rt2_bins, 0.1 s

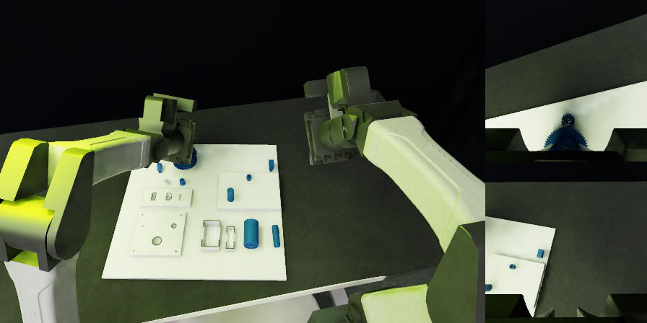R 317 -250 156, 63 1 -77, 0 -100 -1, 29. L 479 36 51, 69 -31 -66, -43 -90 -2, 30. Camera -115 1 703, 64 -13 -76, -19 -98 0

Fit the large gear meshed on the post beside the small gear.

0 128 128 128 128 128 128 153 128 128 128 128 128 128 255
